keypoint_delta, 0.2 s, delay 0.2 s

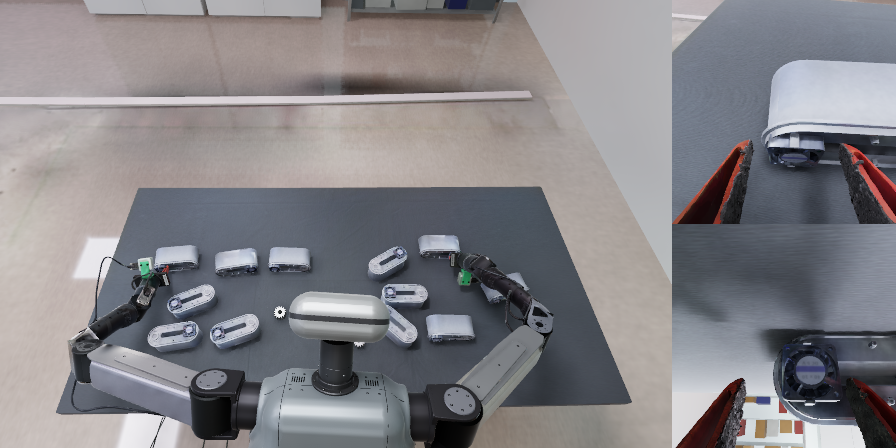R 493 1248 715, 3 79 62, -100 2 2, 57. L -611 1247 645, -12 50 86, 99 -1 14, 57. Camera 1303, 2 82 57, 100 -2 0

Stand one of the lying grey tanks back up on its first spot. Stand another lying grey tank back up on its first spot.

R496504507503501498494500498 L500504505504502500495502499
